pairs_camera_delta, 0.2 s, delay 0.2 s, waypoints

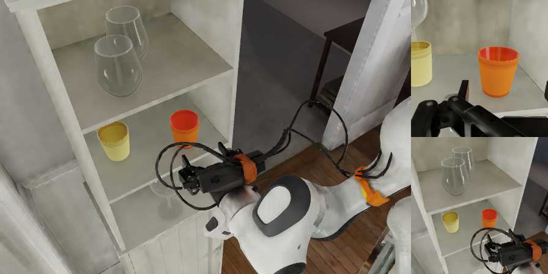R -10 32 839, -43 -57 71, 90 -31 30, 88. Camera 981, 0 -67 -74

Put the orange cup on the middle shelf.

position x=+13 y=+10 z=-6 rotation rx=-0.2 ry=+1.5 rz=-0.6
